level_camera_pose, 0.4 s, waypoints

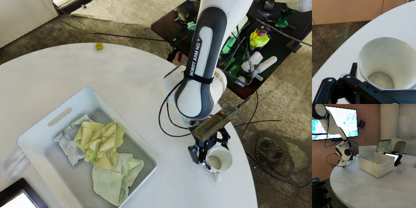R 212 697 135, 49 57 -66, -80 0 -60, 87. Camera 773, 0 89 45, 100 0 0
R553674284549557434420500440087

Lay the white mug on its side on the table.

R553674283548558434419500441088
